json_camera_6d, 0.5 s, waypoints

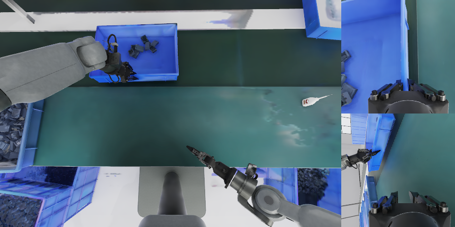R 81 149 580, -74 -42 52, 34 43 84, 28. L -174 -187 711, 34 1 94, 2 100 -2, 11. Camera 710, -1 -22 -97
{"right": {"position": [0.081, 0.149, 0.580], "rotation": [0.578, -0.796, 0.179, 0.338, 0.433, 0.836], "gripper": 0.028}, "left": {"position": [-0.174, -0.187, 0.711], "rotation": [0.940, -0.027, -0.340, 0.023, 1.000, -0.016], "gripper": 0.011}}

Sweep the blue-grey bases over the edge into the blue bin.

{"right": {"position": [0.080, 0.149, 0.580], "rotation": [0.576, -0.798, 0.178, 0.343, 0.434, 0.833], "gripper": 0.026}, "left": {"position": [-0.174, -0.186, 0.744], "rotation": [0.939, -0.035, -0.343, 0.033, 0.999, -0.012], "gripper": 0.000}}
